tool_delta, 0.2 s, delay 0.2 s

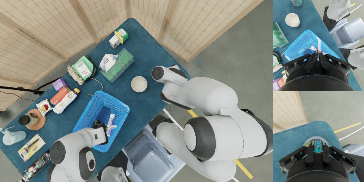R 259 958 191, 46 88 10, 35 -8 -93, 28. L -176 776 -136, 26 96 7, 25 0 -97, 3. Camera 1016, 0 99 10, 100 0 0

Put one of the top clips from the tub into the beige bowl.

R498500500500500500500 L500500500500500500497
